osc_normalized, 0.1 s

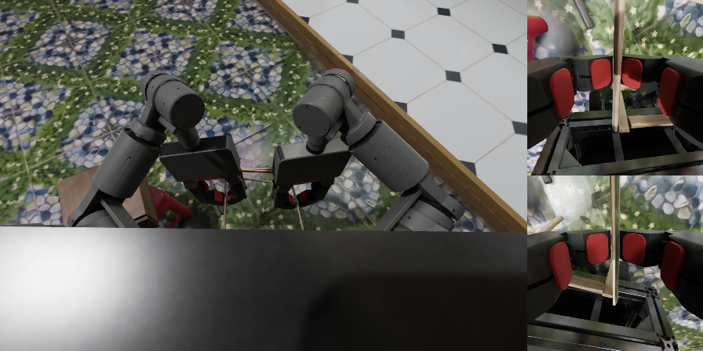R 404 -106 -53, -13 3 -99, 20 -98 -6, 2. L 418 118 -69, -12 -16 -98, 2 -99 16, 2. Base. Camera 137 -2 714, 43 0 -90, 1 -100 1

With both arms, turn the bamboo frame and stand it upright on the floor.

[0.000, 0.000, -0.044, 0.000, 0.000, 0.000, 1.00, 0.000, 0.000, -0.044, 0.000, 0.000, 0.000, 1.00, 0.000, 0.000, 0.000]
